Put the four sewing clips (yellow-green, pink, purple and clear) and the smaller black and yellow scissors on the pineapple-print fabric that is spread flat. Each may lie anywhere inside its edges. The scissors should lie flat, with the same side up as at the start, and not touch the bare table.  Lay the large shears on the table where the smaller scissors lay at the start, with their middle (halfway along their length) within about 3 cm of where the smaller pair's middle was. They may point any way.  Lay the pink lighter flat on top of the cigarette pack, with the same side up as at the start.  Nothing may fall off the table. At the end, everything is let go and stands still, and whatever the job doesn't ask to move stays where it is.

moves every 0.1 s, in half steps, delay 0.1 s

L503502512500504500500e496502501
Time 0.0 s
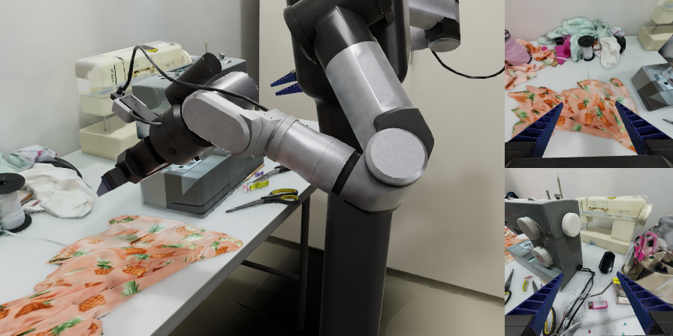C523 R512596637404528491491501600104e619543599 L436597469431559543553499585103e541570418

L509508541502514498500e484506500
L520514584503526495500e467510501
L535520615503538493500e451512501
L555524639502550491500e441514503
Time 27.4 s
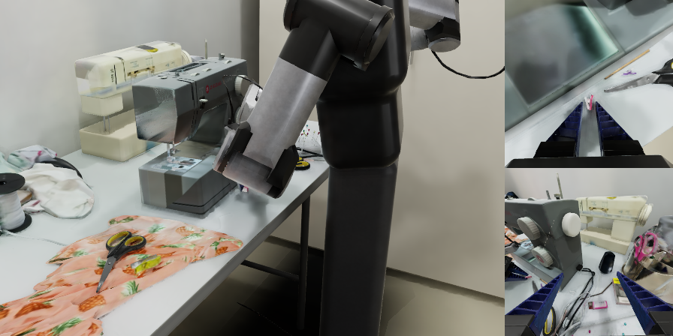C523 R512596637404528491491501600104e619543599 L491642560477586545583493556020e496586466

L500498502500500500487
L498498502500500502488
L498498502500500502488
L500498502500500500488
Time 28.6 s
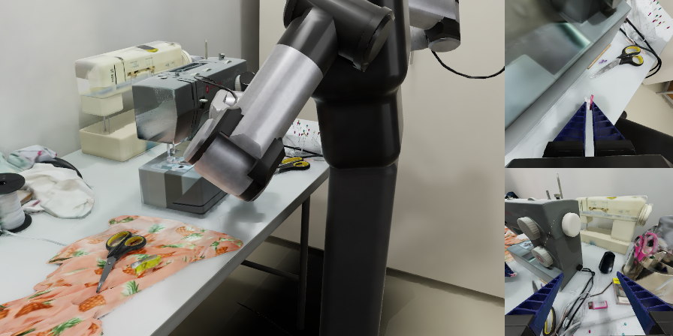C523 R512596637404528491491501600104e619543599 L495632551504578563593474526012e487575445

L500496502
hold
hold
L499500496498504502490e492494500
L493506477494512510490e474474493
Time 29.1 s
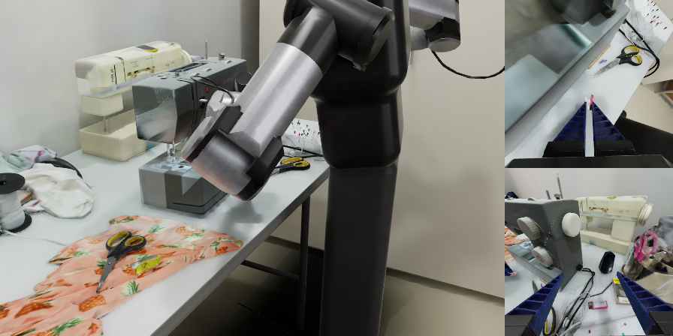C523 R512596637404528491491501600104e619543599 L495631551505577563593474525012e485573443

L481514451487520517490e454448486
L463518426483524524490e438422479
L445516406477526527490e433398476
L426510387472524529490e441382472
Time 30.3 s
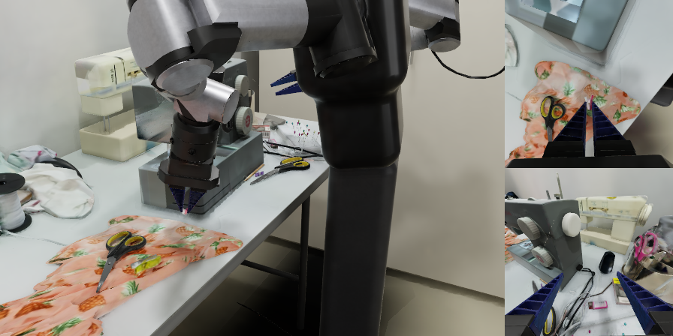C523 R512596637404528491491501600104e619543599 L460628502483594531598517503012e469524429

hold
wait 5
L496510501502500500490
L492522502505500497490
L489530498507500494490
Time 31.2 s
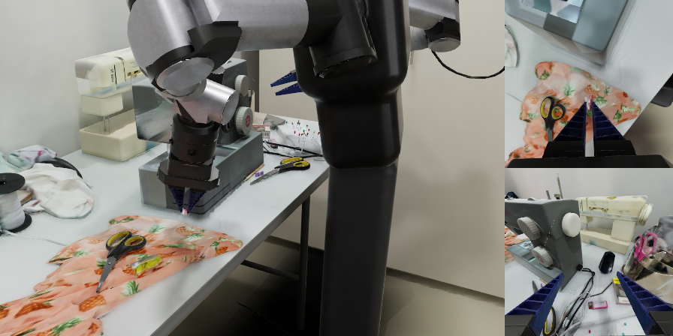C523 R512596637404528491491501600104e619543599 L460629502483593532599517503012e469524429

L493522495
L495522495
L498524498502500498490
L498526498503500495490e505522495
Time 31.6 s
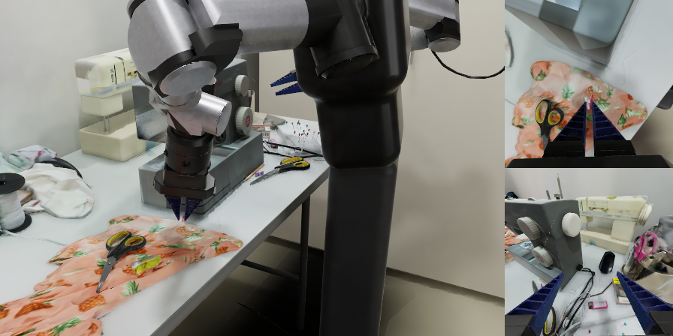C523 R512596637404528491491501600104e619543599 L458633502485592535599514503012e469526428

L495522497e507520494
R500500500500500500460 L496516499
R500500500500500500460 L500512500
R500500500500500500460 L500508500500500500514
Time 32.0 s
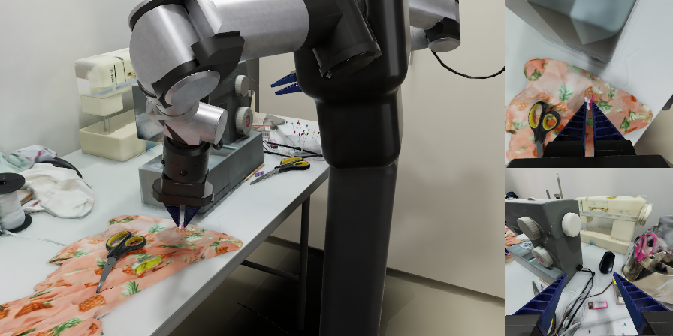C523 R512596637404528491491501600081e619543599 L458637502487592536599513503012e470529428

R500500500500500500463 L500504500500500500512
R500500500500500500476 L498502500500500500509
R500500500500500500490
hold
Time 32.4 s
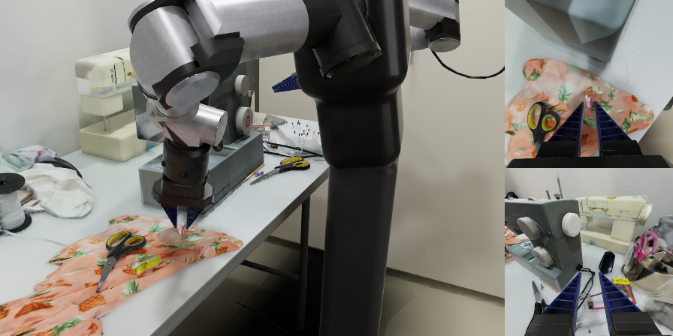C523 R512596637404528491491501600036e619543599 L458638502487592536599513503023e470530428

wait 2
L500496500
L500490500
L500486500
L498484502
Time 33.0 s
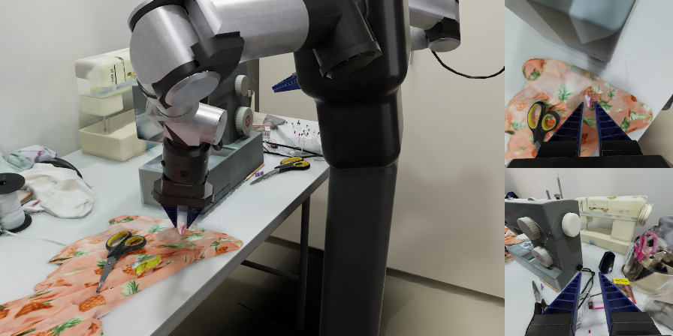C523 R512596637404528491491501600035e619543599 L458637502487592536599512503023e470529428

L498486500
L498488500
L500488500
L500492502
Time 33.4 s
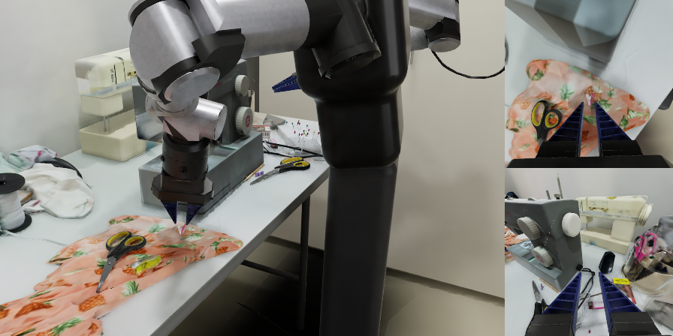C523 R512596637404528491491501600035e619543599 L458635502487592536599512503023e470527427

L498492500502502498527
L500492498503504495527
L492492493503504495515
L494492493501504496500
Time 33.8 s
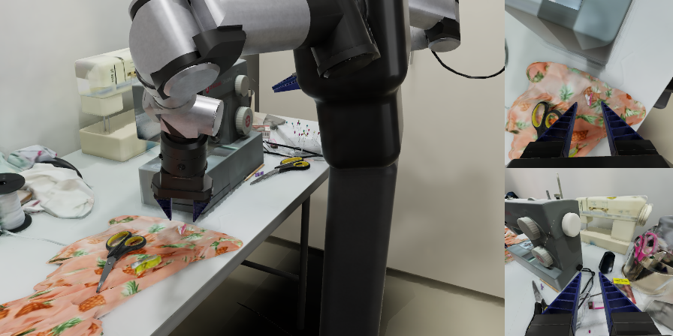C523 R512596637404528491491501600035e619543599 L459633502491592538600510501049e470526427

L492490493501504496500
L495492495503506495500
L492492493501504496500e508496490
L494492493501504496500e508500490
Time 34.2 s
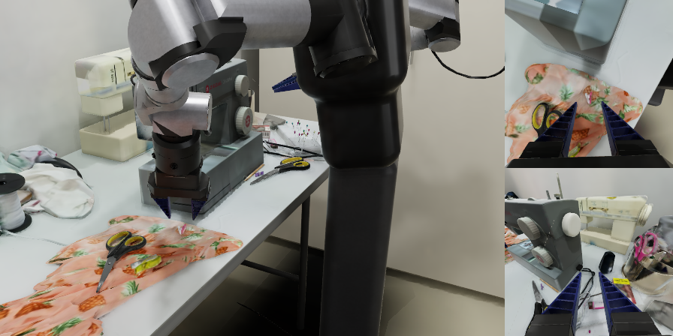C523 R512596637404528491491501600035e619543599 L458632501496592540600506497049e470523427

L495494495
L495498495
hold
hold
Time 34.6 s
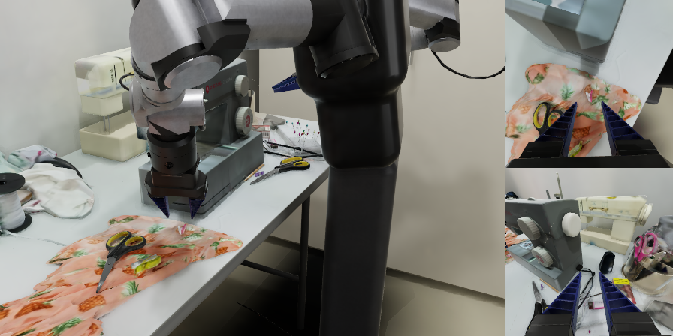C523 R512596637404528491491501600035e619543599 L458631501498591540600504495049e472522425

hold
L496498482497504503500e505494495
L485496442484516512500e513482485
L476490391466530524500e525468472
L468478353453542531500e535458466
L466462337447546530500e545454462
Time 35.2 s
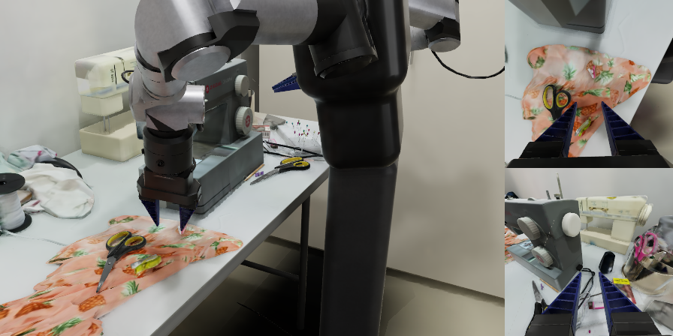C523 R512596637404528491491501600035e619543599 L453629484492597525596514478049e475518421

L466450337444542527500e549456461
L472442355449536521500e548462467
L481446387458528515500e542470475
L489464433474516510500e527484484
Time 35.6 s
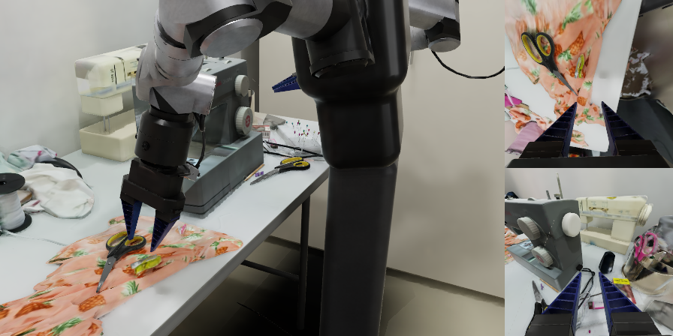C523 R512596637404528491491501600035e619543599 L446619452476597491582515445049e484510414

L497486478491506504500e511494494
L502498498
hold
hold
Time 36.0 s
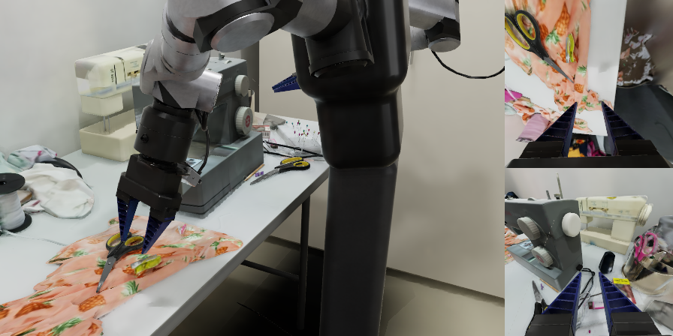C523 R512596637404528491491501600035e619544599 L445616446473595485579513440049e487508412

hold
R497504495502496500500e497502505
R487516478507484496500e489508517
R475534460517468492500e477514536
R468550448524456489500e466518550
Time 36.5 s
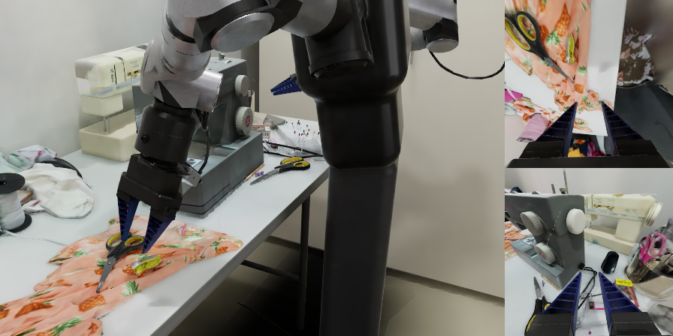C523 R510599634406530484482497598035e617544602 L445616446473595485579513440049e487508412

R471562441532446487500e454520561
R477570444537436484500e445518567
R489578457543432480500e436512571
R500578484549430479500e430504571
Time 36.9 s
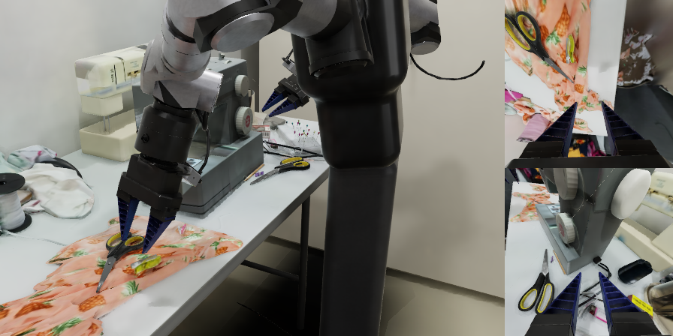C523 R506613622423548458443479579035e608548614 L445616446473595485579513440049e487508412

R513574512550432477500e429496567
R519562541552438476500e429490561
R522550565550444477500e435484551
R521534577546452478500e442480543
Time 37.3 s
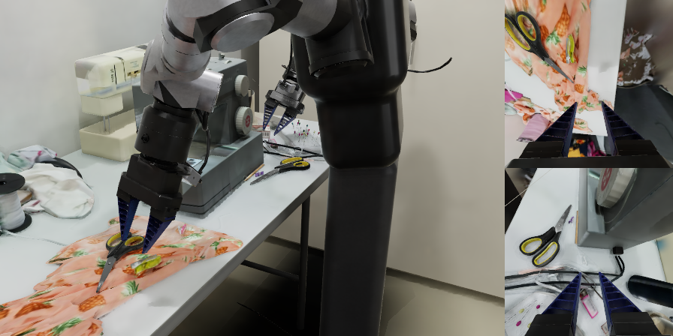C523 R509628626457577452410470532035e594547627 L445616446473595485579513440049e487508412

R518518580541462481500e452480533
R513506567531472485500e466482522
R507500543518486490500e478488513
R502500518505496497500e491496506
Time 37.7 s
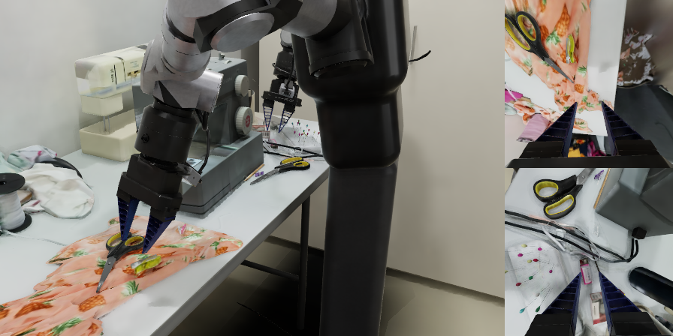C523 R513631641479592467402478502035e585543633 L445616446473595485579513440049e487508412

hold
hold
hold
hold
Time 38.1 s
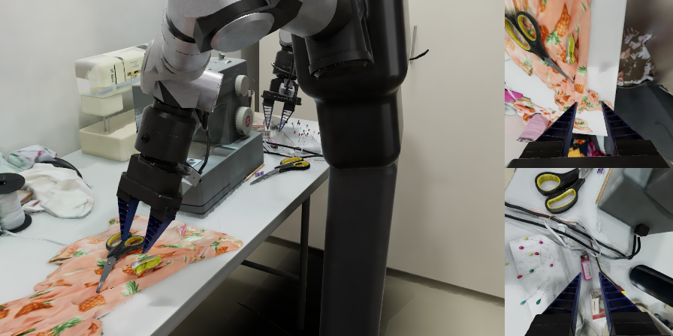C523 R513632642480592468402479501035e584543634 L445616446473595485579513440049e487508412

R500502500501498496500
R500506500502496491500
R500508502504494489500
R500508502504494489500
R500508502502496489500
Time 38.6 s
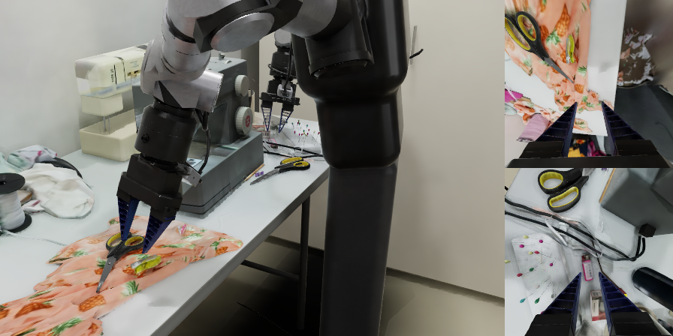C523 R513633642486594469401484498035e580543635 L445616446473595485579513440049e487508412

R500508502502496489500e472486512
R500508502502496489500e470484515
R501508504504496491500
R502510502502496491500
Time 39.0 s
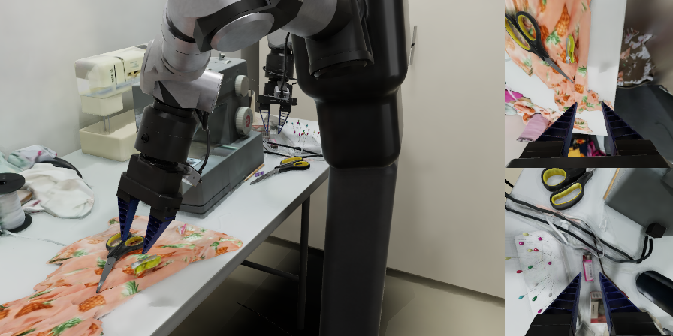C523 R513634643493595470401491494035e575541637 L445616446473595485579513440049e487508412

R500508502502496491500
R500510502502496491500
R500508500502496491500e471490508
R500508500502496489500e469488509
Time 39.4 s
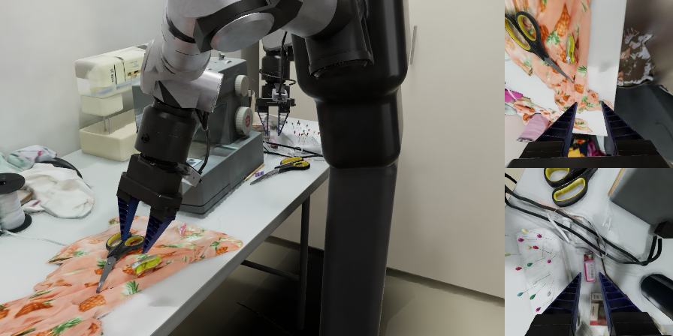C523 R513636643500596471400497491035e571542638 L445616446473595485579513440049e487508412

R501508506504496489500
R501510504502496491500
R500508500
R500508500e489490505
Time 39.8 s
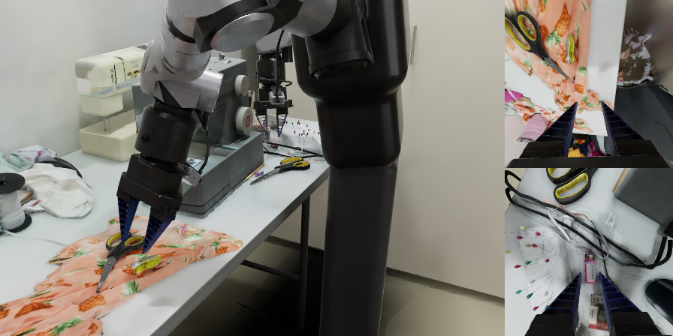C523 R513638643506596472401503489035e566542639 L445616446473595485579513440049e487508412

R502510500e491486504
R503508503
R502508502
R500508502
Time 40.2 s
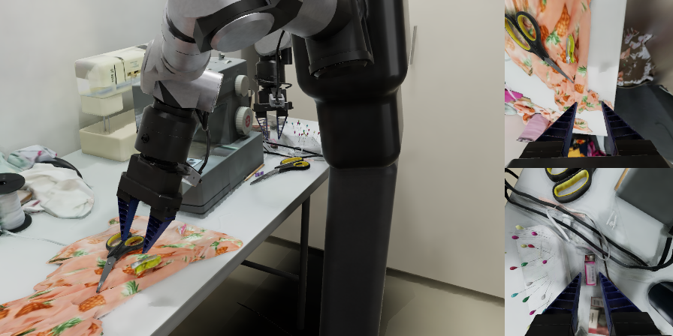C523 R513639643506596472401503488035e565541639 L445616446473595485579513440049e487508412

R500510500
R500508500
R500506500e491492504
R500504502e489488505
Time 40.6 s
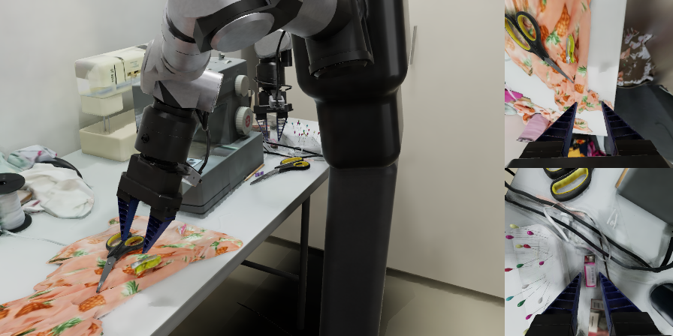C523 R513641643506596472401503489035e565542639 L445616446473595485579513440049e487508412

R503502505
R502504502
hold
R500502502
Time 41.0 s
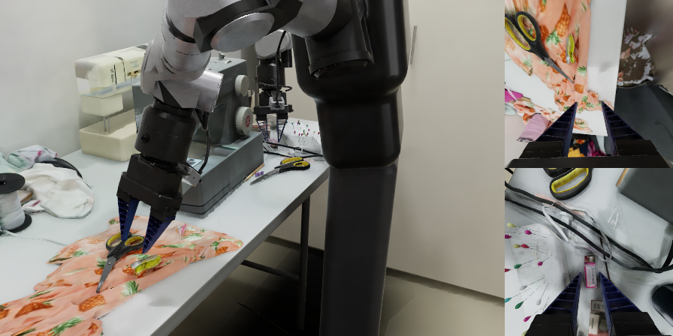C523 R513642643506596472401503488035e564540639 L445616446473595485579513440049e487508412

R500504502
R500504500
R500504500
hold
R500504500e490494502
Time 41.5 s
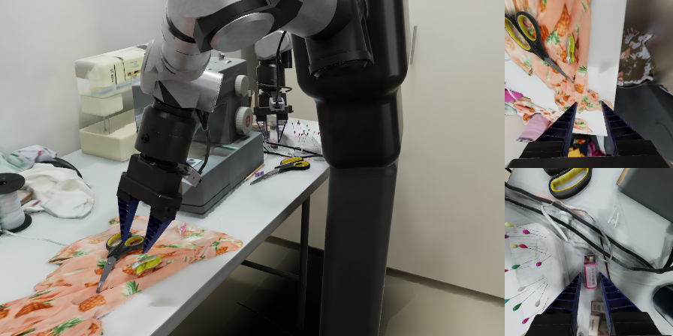C523 R513642643506596472401503489035e564541639 L445616446473595485579513440049e487508412

R500504500e490492502
R503502503
R503502503
R503504503
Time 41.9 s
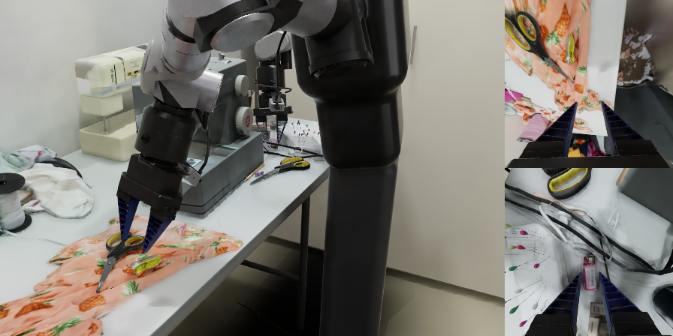C523 R513643643506596472401503488035e563540640 L445616446473595485579513440049e487508412

R500500500
hold
hold
hold
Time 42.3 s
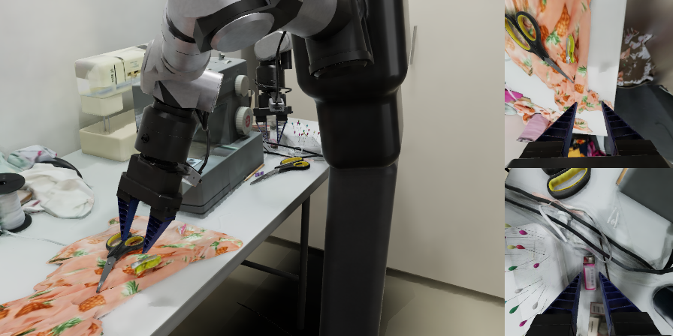C523 R513643643506596472401503489035e563540640 L445616446473595485579513440049e487508412

hold
R500498500
R500498500498500500465
R500498500498500500465
R500498502500500500479
R500498502500500500479
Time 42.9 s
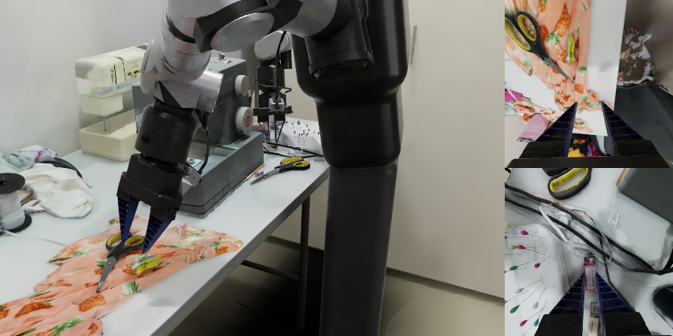C523 R513643643506596472401503488021e563539640 L445616446473595485579513440049e487508412

R500498500500500500479
R502476508499494504490
R503454514497488507490
R510456516498480511490
R512466510497474513490
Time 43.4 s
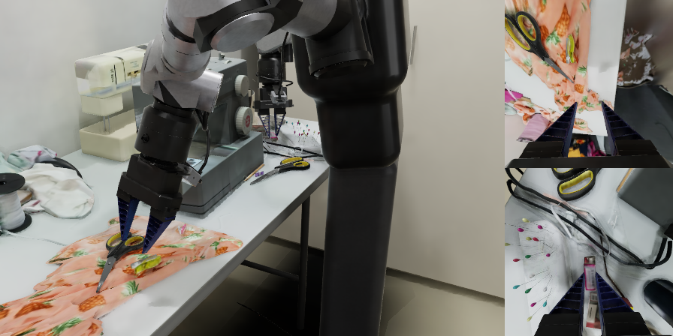C523 R513637645505596471402499482021e565536640 L445616446473595485579513440049e487508412

R511484504497484507490
R504496501
hold
hold
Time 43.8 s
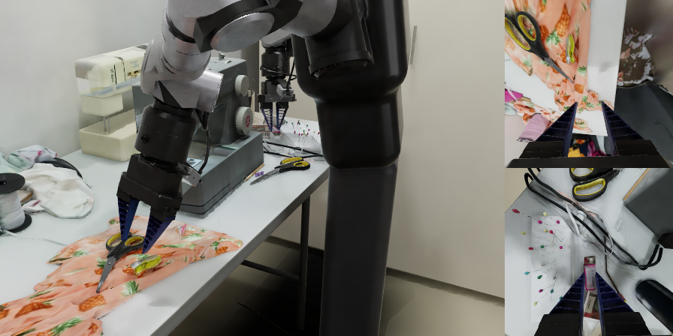C523 R515633646503595470404495473021e567532641 L445616446473595485579513440049e487508412

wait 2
Re500500500
R498500500502492502490e498500500
R498502502504482501490e494498501
R497502505505472503490e492498502
R495500507507464505490e490496502
R494500510509458504490e490494502
